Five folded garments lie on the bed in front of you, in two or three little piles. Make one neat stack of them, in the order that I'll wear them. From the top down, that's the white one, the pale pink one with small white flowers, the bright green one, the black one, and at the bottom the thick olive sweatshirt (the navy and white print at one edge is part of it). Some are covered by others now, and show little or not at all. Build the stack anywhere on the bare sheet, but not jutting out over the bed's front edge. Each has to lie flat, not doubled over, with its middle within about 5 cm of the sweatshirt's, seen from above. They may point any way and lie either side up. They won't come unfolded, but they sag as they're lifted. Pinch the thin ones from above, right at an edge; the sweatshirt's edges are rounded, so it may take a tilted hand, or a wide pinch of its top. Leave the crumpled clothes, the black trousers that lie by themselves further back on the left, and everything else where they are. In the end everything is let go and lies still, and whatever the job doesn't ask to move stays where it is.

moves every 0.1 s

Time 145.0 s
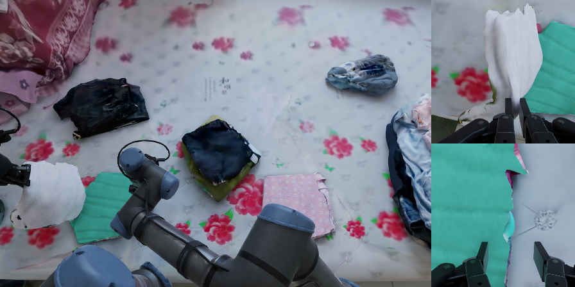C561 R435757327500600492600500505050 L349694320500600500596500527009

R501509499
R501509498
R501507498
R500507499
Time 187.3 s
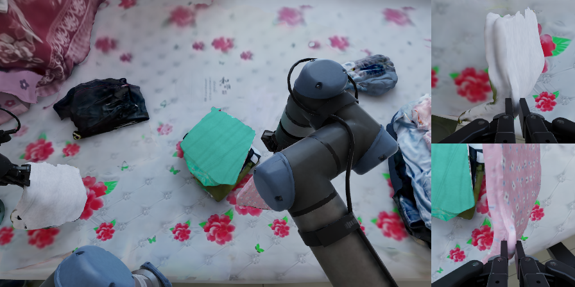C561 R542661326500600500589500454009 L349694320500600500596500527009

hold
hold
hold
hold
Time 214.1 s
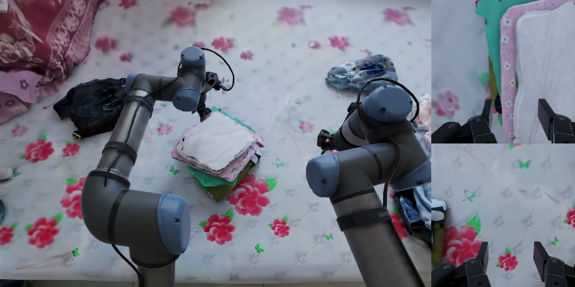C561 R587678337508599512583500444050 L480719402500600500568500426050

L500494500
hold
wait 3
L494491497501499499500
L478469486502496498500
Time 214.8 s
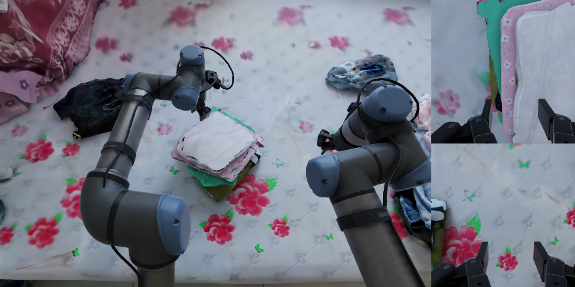C561 R587678337508599512583500444050 L479716401500600500568500427050

L457441470503491497500
L440419451504487497500
L434411436505484496500
L438416425506484496500
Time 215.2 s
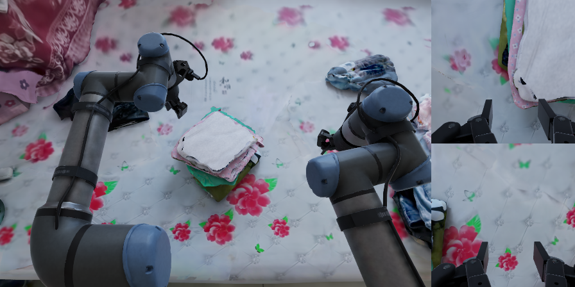C561 R587678337508599512583500444050 L458689384504600506579500439050

L448429425506484496500
L462448434504487497500
L477469456503491498500
L490487479501497499500
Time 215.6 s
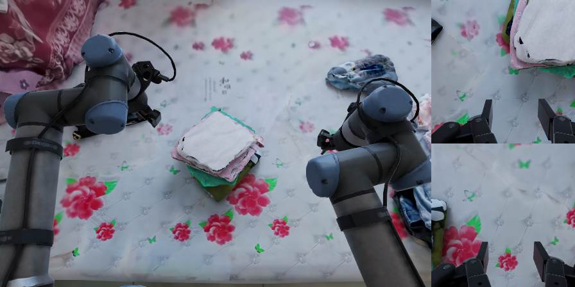C561 R587678337508599512583500444050 L445671363507599512587500451050

L497498494
hold
hold
hold
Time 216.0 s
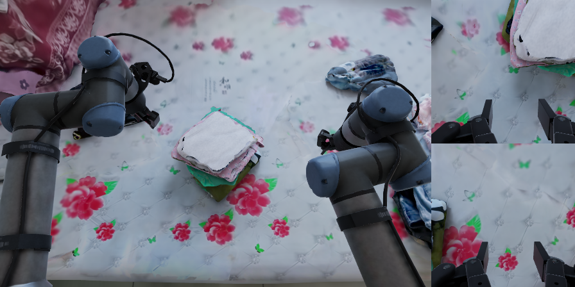C561 R587678337508599512583500444050 L444670362507599512587500451050

hold
hold
hold
hold
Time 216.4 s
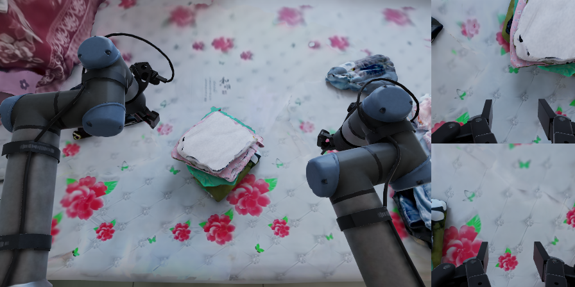C561 R587678337508599512583500444050 L444670363507599512587500451050

hold
hold
hold
hold
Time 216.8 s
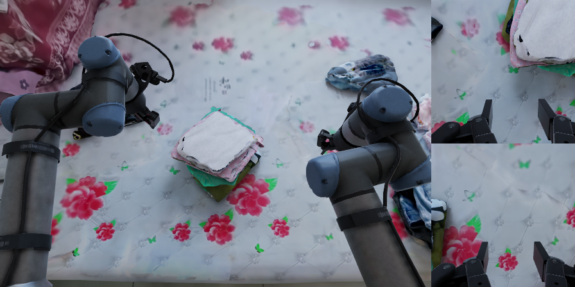C561 R587678337508599512583500444050 L444671363507599512587500451050

hold
hold
hold
hold
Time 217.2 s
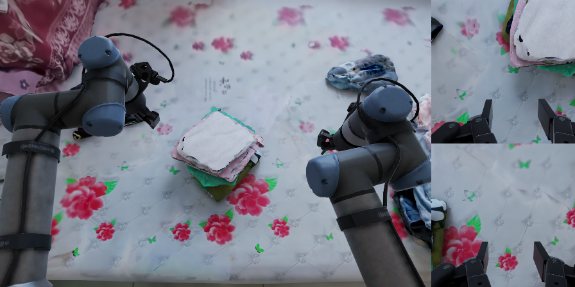C561 R587678337508599512583500444050 L444671363507599512587500451050

done
